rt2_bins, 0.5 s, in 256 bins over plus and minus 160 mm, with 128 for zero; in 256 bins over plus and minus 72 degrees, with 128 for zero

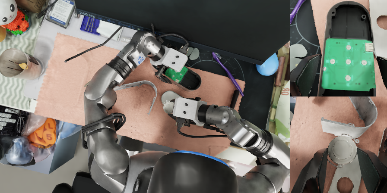R 165 11 103, -3 71 -71, 100 3 -1, 36. L 284 21 61, -23 -68 -70, -95 32 1, 73. Camera 142 92 765, 6 1 -100, 23 -97 0

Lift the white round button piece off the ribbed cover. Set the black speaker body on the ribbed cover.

0 128 128 128 128 128 128 159 129 132 137 128 128 128 25
